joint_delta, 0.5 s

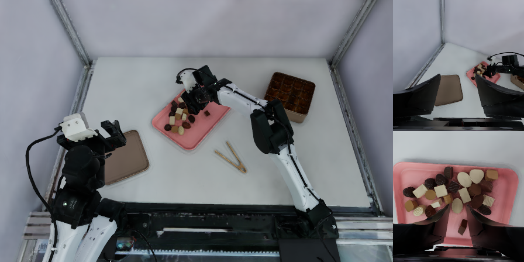R joints 35 146 122 -28 -14 -15, 479 73 29, 35 54 -76, 83 -56 -2, 39. L joints -15 17 36 -24 -27 -13, 213 324 296, 97 22 -7, 23 -95 21, 90. Camera -178 35 946, 51 2 -86, 2 -100 -1

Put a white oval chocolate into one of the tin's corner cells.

R500516526479485501501
